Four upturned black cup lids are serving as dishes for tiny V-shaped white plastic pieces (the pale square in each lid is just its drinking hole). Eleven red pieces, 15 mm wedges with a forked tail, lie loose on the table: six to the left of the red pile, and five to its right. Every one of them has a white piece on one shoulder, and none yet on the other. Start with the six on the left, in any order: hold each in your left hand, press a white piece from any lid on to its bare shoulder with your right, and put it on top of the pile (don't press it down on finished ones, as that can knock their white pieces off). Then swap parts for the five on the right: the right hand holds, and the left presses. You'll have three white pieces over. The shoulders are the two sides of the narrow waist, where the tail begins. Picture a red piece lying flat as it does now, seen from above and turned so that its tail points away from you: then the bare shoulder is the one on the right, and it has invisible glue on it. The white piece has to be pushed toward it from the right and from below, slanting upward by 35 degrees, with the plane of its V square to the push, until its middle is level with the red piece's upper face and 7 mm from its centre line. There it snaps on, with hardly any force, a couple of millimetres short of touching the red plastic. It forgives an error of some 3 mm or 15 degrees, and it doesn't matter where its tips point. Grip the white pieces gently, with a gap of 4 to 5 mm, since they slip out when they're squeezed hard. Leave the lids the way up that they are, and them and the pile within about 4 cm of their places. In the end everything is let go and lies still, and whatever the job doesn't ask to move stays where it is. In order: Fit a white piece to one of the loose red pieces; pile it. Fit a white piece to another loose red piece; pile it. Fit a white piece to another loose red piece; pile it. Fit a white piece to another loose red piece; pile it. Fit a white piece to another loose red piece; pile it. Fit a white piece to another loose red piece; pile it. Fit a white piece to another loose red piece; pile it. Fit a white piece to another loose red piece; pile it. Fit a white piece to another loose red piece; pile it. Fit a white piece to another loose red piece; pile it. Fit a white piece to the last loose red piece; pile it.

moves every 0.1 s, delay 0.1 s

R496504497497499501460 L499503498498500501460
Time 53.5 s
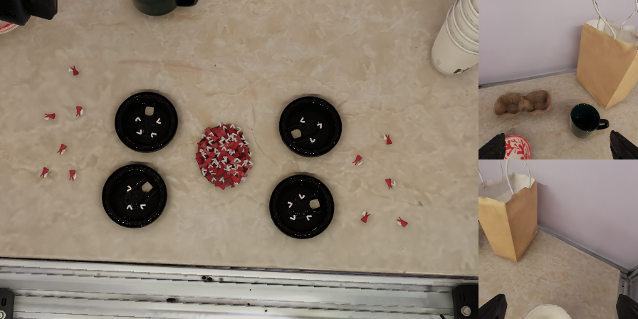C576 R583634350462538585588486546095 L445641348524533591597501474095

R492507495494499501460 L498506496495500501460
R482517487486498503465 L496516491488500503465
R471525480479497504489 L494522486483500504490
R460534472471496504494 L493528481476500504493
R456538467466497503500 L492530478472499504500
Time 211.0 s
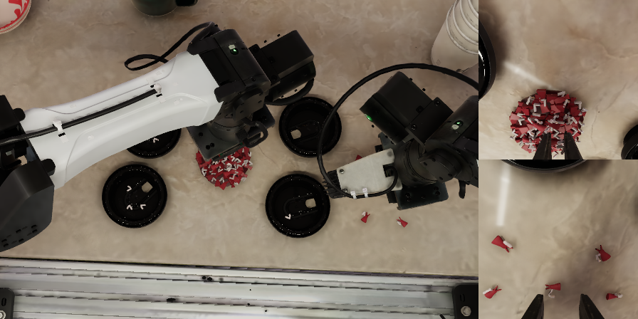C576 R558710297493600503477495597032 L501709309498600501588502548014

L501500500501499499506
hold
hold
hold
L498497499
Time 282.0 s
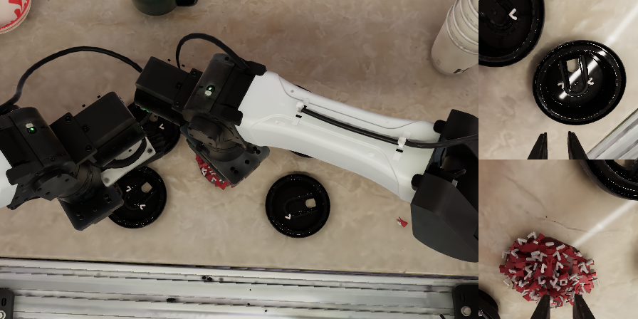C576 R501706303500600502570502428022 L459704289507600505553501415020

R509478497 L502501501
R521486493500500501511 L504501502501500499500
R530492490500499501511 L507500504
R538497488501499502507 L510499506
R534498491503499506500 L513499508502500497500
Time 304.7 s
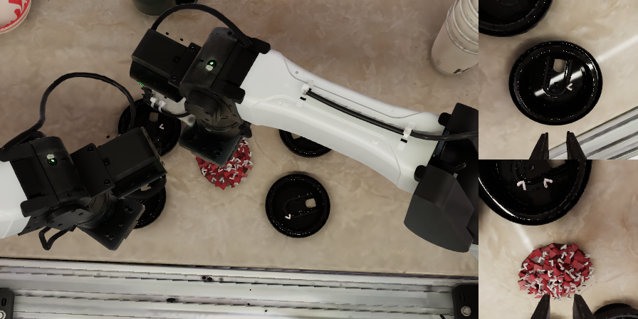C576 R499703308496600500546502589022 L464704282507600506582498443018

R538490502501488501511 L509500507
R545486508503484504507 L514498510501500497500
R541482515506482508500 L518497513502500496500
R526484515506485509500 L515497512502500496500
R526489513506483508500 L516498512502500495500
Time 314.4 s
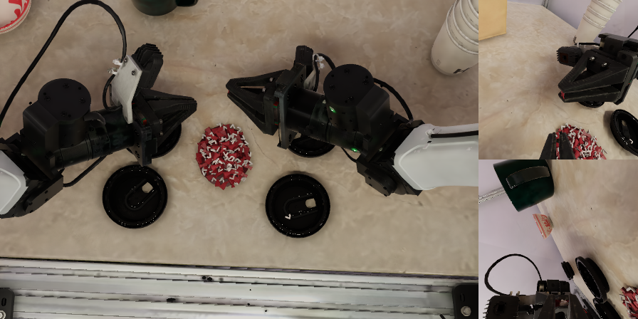C576 R502696325414528543507590456014 L490694320586528543551462423005

R486470500504499510500 L508470503509501492500
R487471500505499509500 L508472503508501493500
R487472500505499509500 L508472503508501493500
R489474500504499508500 L507473502508501493500
R493481500503500506500 L507474502507501494500
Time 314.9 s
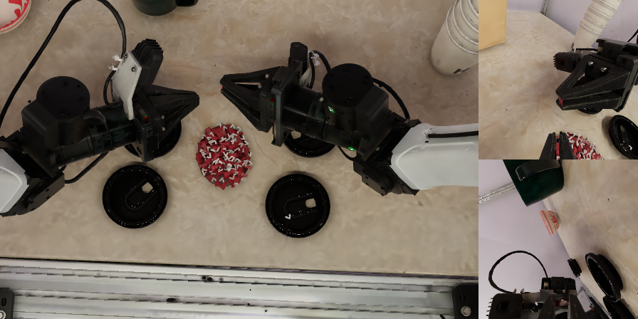C576 R499691325412521542502591458014 L491692320586525544550463422005

R498489501502501503500 L505479501506501495500
R500495501 L504484501504501496500
R501497501 L501488500503500497500
R501498501 L500492500
R501498501 L500495499
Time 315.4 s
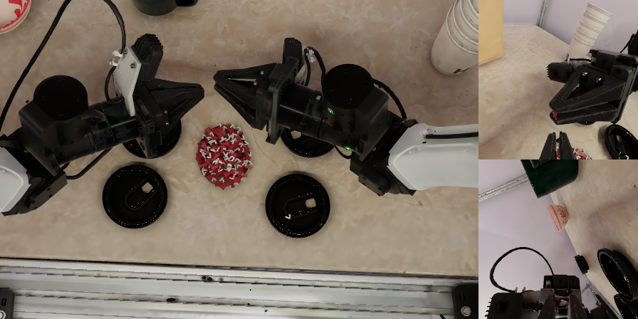C576 R498689325411518542500592460014 L492687321588519544548465420005

R501498501
R501498501 L500502499
L499504499
L499503500
L499503500
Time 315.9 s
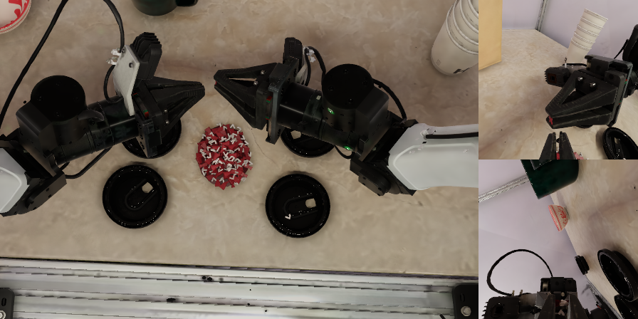C576 R498689325412518543499592460014 L493686321588518544548465419005

L499504500
L499503500
L499503500
R500503499 L499503500
R500503500 L499503500
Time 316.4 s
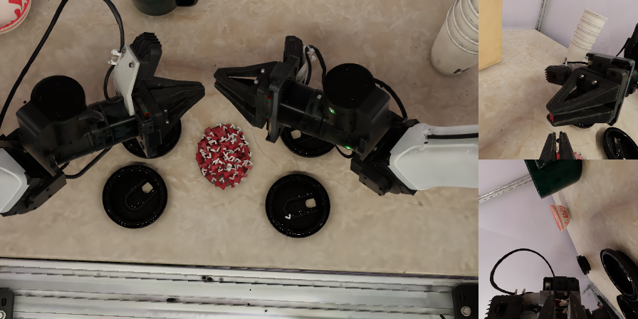C576 R499688325412518543499592460014 L493686321588518544548465419005

R500502500 L499503500
R500502500 L499503500
L499503500
L499503500
L499503500
L500502501
L501502502
L502502503
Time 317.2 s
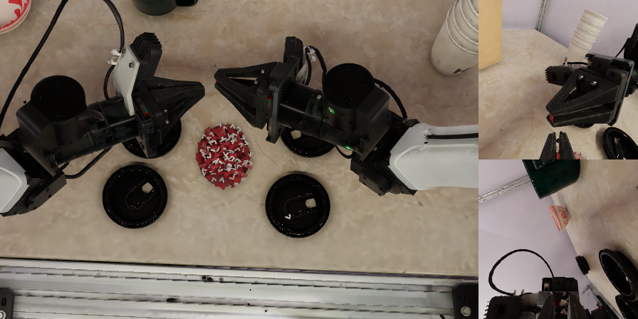C576 R499689325412518543499592460014 L493686321588518544548465419005

L503501504
L504500505
L505500505
L505501505
L505503505
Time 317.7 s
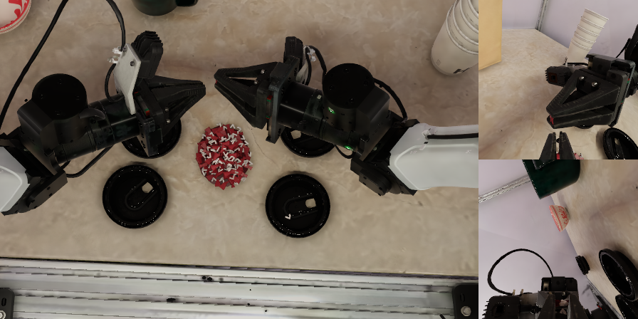C576 R499689325412518543499592460014 L493685321588518544548465419005

L506504505
L506505505
L505505504
L504505503
L504505502
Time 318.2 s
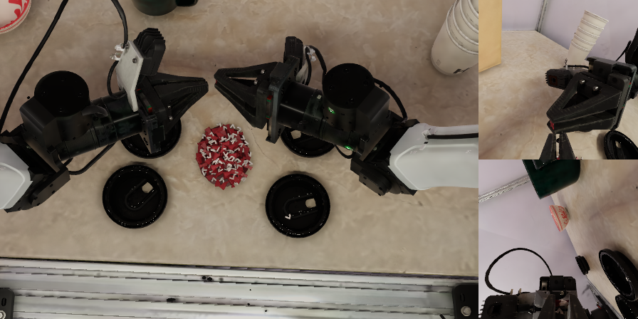C576 R499689325412518543500592460013 L494685322588517544548465419005

L504505502
L504505502
L503504502
L502503501
hold
hold
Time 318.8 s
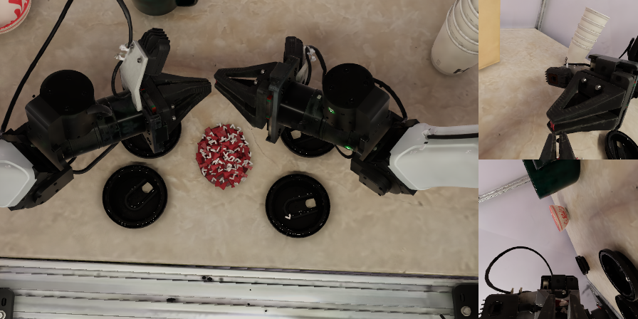C576 R499689325412518543500592460013 L495686322588518544547465419005

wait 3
L500500501
L500499501
L501499501
hold
L501500501
hold
L501501501
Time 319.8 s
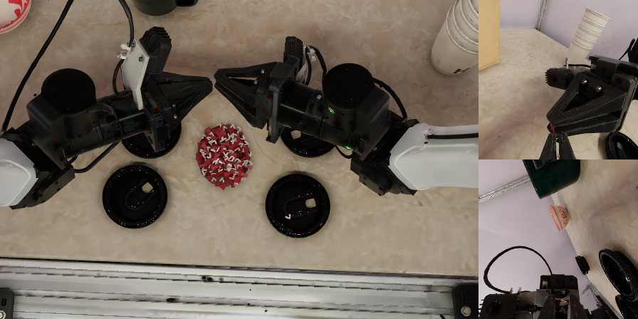C576 R499689325412518543500592460013 L495686323588518544547465419005

hold
L501501500
L501501500
L502501500
L502501501
L502501501
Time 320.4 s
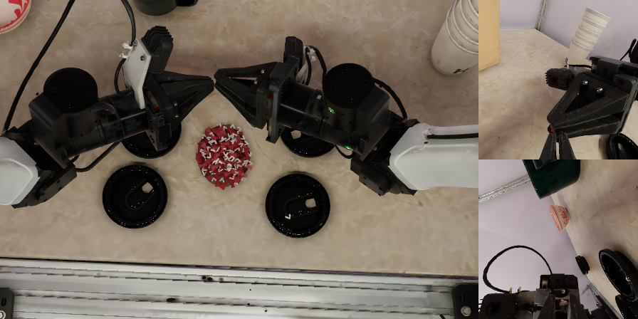C576 R499689325412518543499592460013 L496686323588518544548465419005

L503500501
L503500501
L504501501
L505501501
L504501500
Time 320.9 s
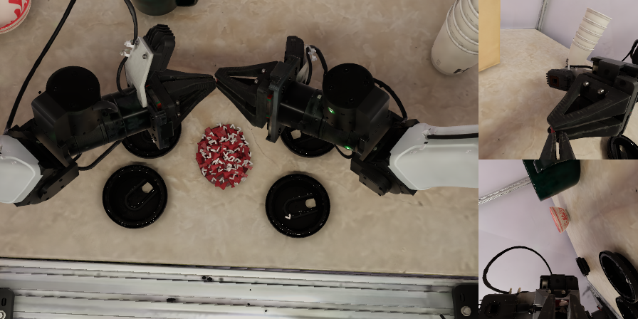C576 R499689326412519544499592460013 L496686324588518544548465419005

L503501500
hold
hold
L500500500500501500516
L500500500500501500516
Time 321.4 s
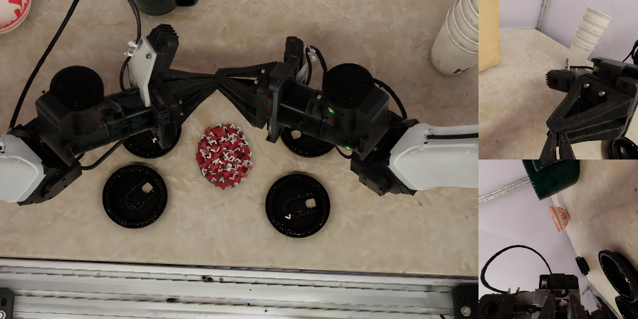C576 R499689325412519544500592460013 L497687324588518544548465419009

L500500500500500500512
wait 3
L497499498
L495498497
L486496494
R500501500499500499500 L476493490
R500502498497500496500 L465488488
R500503496494500493500 L459480488501501500500
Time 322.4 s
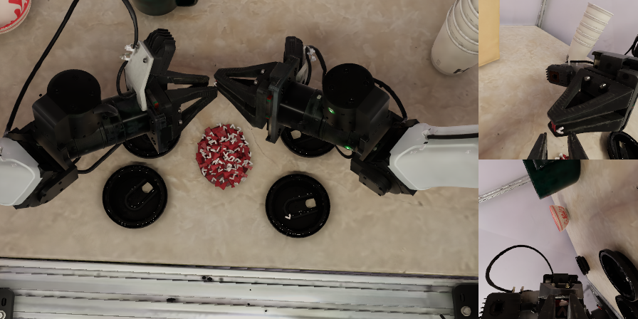C576 R498689325412518543500592460013 L493687321588520544548464420020

R501505492490500487500 L455476491
R502504488488501483500 L455479489
R502501485486501480500 L455485486500503502500
R504503485485502477500 L456489485499504502500
R508511485484502474500 L460493484499504502500
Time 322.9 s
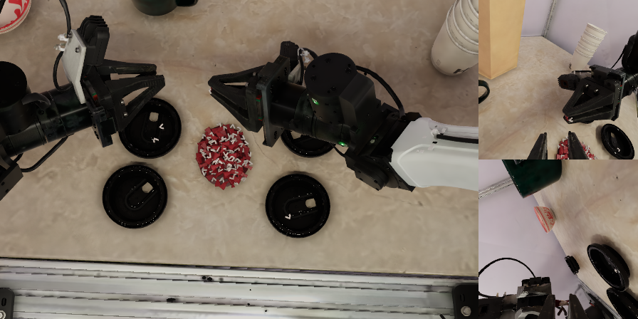C576 R496688322415536538514586450013 L476676322587516547550464421020

R512519483483503471500 L463496484498504502500
R515521481483503469500 L473501484498505503500
R516520480484503469500 L481504485498505503500
R517518480485502469500 L490508487498505503500
R520520480485502468500 L495510488498504502500
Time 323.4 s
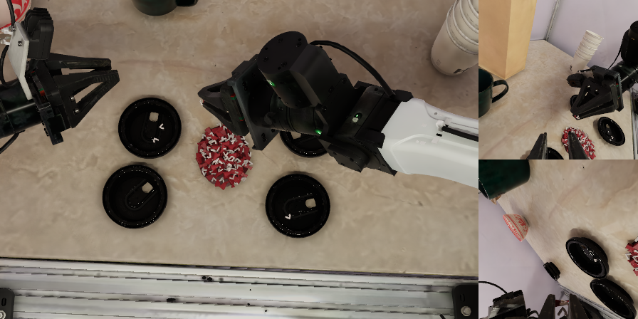C576 R494688318428562531535571438013 L466671320587516546548464420020

R522526479484502466500 L496509490499503502500
R524533478484502464500 L496508492
R526534476485502463500 L496507493
R527531476485501462500 L496506493
R528526476487501462500 L496505494
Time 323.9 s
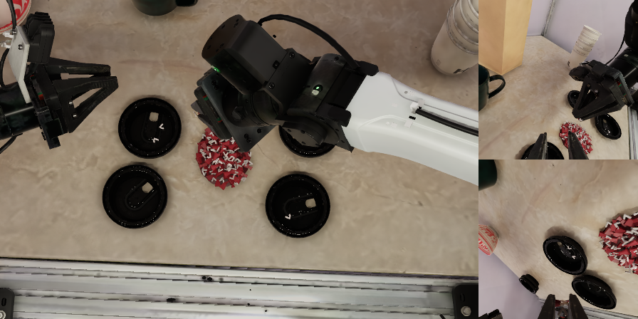C576 R492691314450584520553549431013 L466673319588518544547463420020

R530523476487501462500 L498501496
R533523476488501464500 L499500498
R535523476489501464500
R536525480490501468500
R536526482492502472500
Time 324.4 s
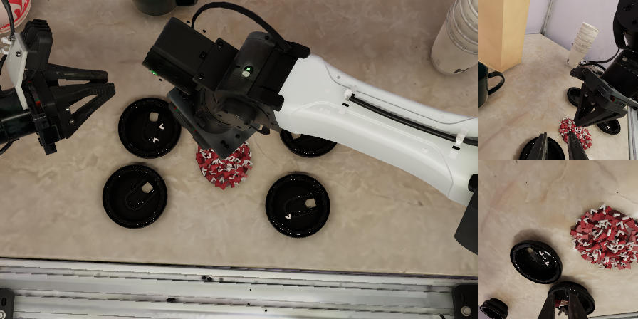C576 R491695309475596510566525429013 L465674318588518543547464419020

R536526485493502476500
R532523488494503480500
R526519491496503484500
R523514493497503487500
R522513493497503488500
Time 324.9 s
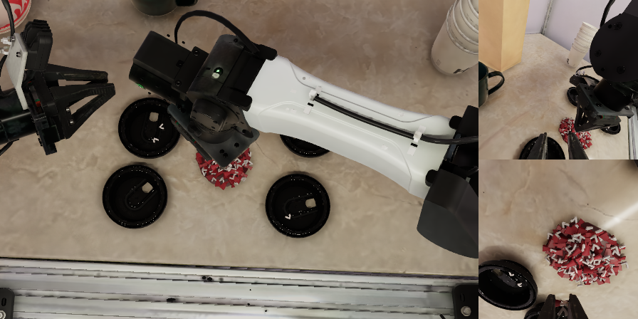C576 R495702307488599505569512429013 L465674318588518543547464419020

R521512493497503489500
R521513493497503488500
R521513493497503489500
R521512493497502489500
R520509493498503489500
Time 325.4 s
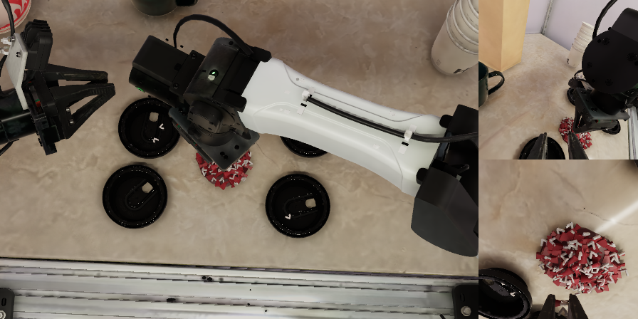C576 R496705307490599504569510429013 L465674318588518543547464419020

R520509493498503489500
R520509493498503489500
R520507493498502490500
R519505494498502491500
R519504494498502491500
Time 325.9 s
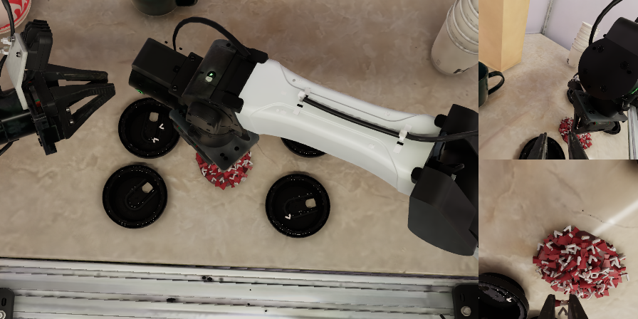C576 R496706307492600504569508428013 L465674318588518543547464419020

R518504494498502491500
R516504494498502492500
R511503495498501494500
R507503497499501497500
R503502499
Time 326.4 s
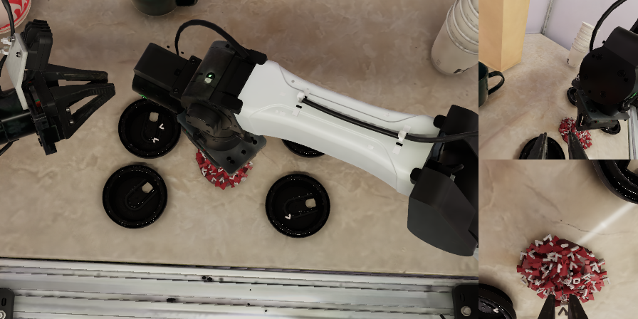C576 R500707305500600502568502427013 L465674318588518543547464419020

hold
hold
hold
R500501500500500500509
R499500500500500501509
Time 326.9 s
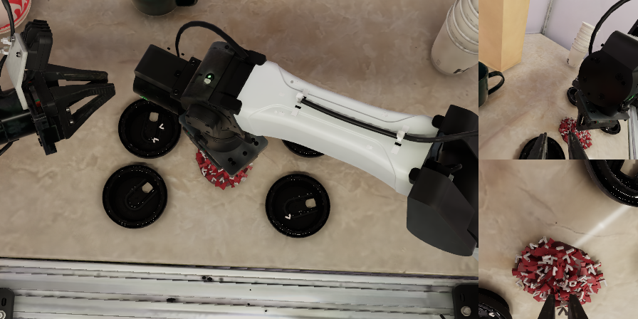C576 R501707305500600502568501427015 L465674318588518543547464419020

R499499501500500501507
hold
R498498501
R498498501
R498494501
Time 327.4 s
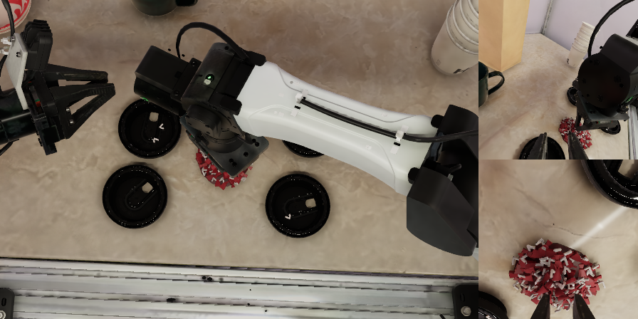C576 R501707305501600502568501427022 L465674318588518543547464419020

R498489501
R499478501
R499467501
R503463500
R511466498
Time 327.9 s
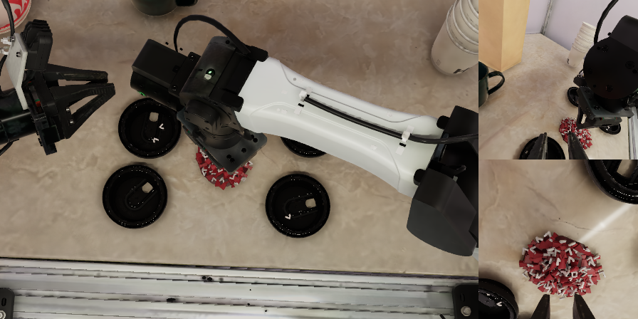C576 R499701306498600503568504427022 L465674318588518543547464419020

R525471494
R534467494
R539460495
R539456497
R531464501501499503500
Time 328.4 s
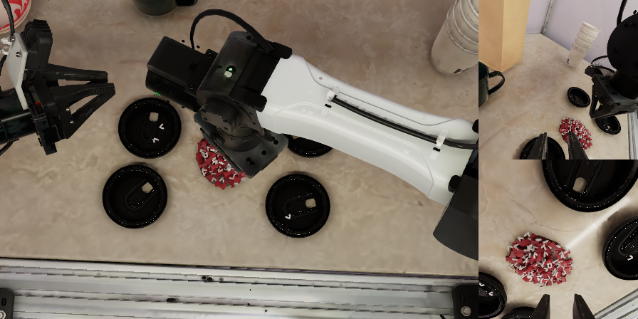C576 R509693302501600502568501427022 L465674318588518543547464419020

R525475502
R515486502
R510492501
R507492501
R507492502
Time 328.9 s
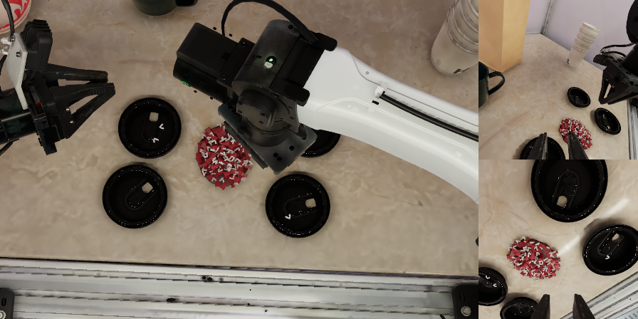C576 R513689302500600502568502427022 L465674318588518543547464419020

R506491502
R506491502
R506491501
R504492501
R502494500
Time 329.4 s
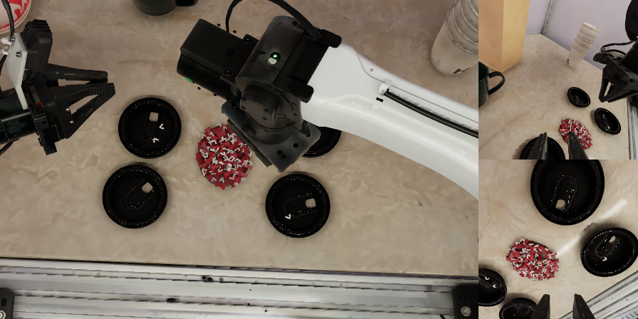C576 R515687303500600502568502427022 L465674318588518543547464419020

R500498499
hold
R499502499
R499502500
R499502500
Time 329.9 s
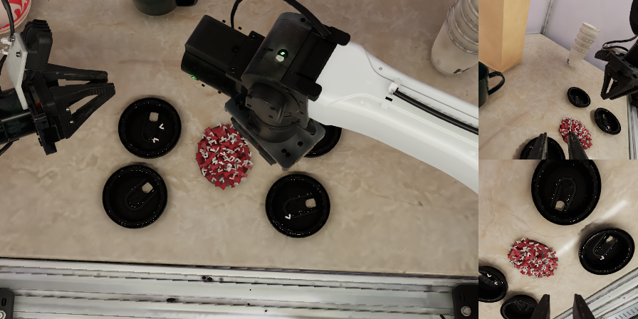C576 R515686303499600502569502427022 L465674318588518543547464419020

hold
hold
hold
hold
hold
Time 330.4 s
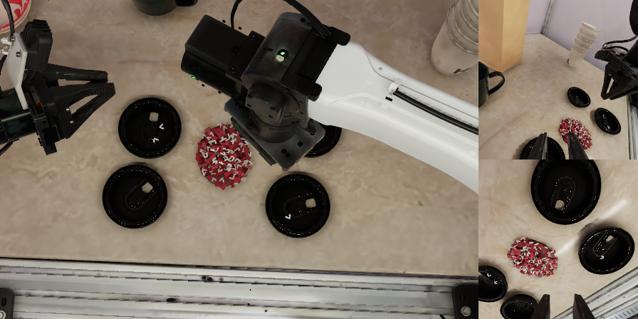C576 R515686302499600502569502427022 L465674318588518543547464419020

hold
hold
hold
hold
hold
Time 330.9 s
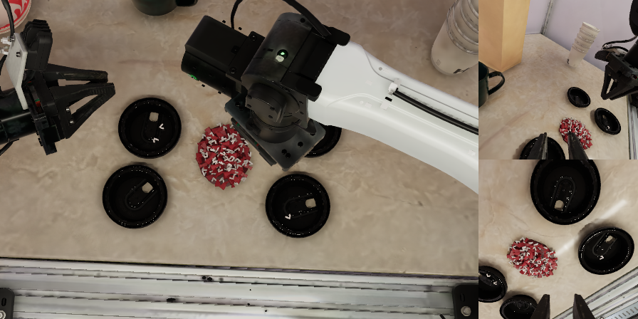C576 R515686302499600502569502427022 L465674318588518543547464419020

hold
hold
hold
hold
hold
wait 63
done
